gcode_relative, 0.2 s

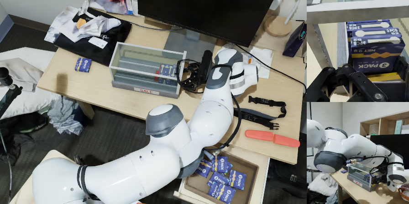R 667 -71 78, -9 87 -49, 100 9 -2, 65. Camera 49 -212 1122, 39 17 -90, 40 -92 0

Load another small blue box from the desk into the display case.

G91 G1 X0.0 Y0.0 Z0.0 A0.0 B0.0 C0.0 S64.6
